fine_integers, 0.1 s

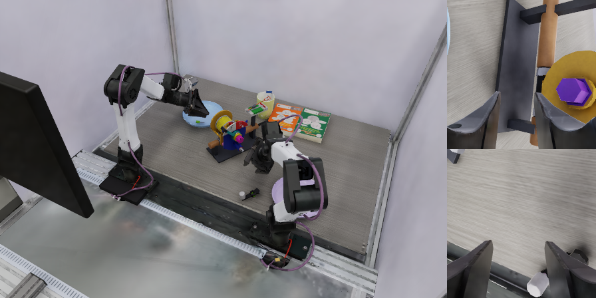R 198 -115 99, 42 47 -78, 13 -88 -46, 45. L 380 186 121, 54 -75 -38, -21 -56 80, 26. Camera -623 -412 1006, 65 33 -69, 45 -89 0
19752,-11511,9928,-25741,-263,-6188,4542,37986,18627,12097,20334,1063,7375,2559

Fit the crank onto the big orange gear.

18813,-12637,9126,-27183,2588,-4358,4532,39540,22283,10948,21212,-1458,8964,2436
